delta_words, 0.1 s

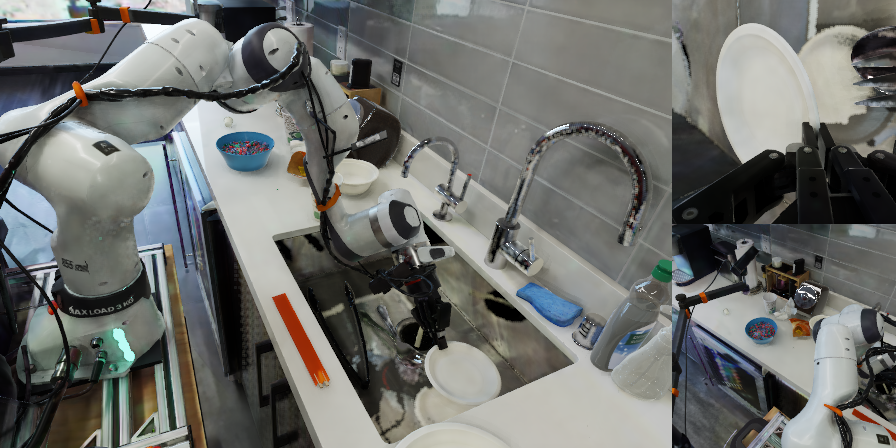R 267 729 625, 30 66 -69, -29 75 59, 6. Camera 798, 3 57 82, 100 -6 0

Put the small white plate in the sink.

R right 2 down 20 away 2 tipaway 1 close 6
